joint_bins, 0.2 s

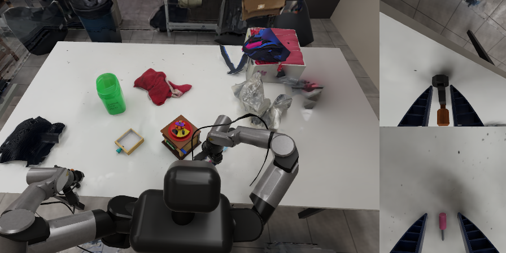R joints -111 -62 95 -107 68 -69 26, 338 -109 16, -8 10 -99, 79 61 0, 46. L joints -63 142 -90 -121 -75 -41 63, 193 551 23, 23 16 -96, -56 83 0, 26. Camera -130 -32 1051, 55 3 -83, 5 -100 0

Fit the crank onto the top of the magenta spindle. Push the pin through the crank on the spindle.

128 128 128 128 128 128 128 117 129 126 127 129 127 130 127 64
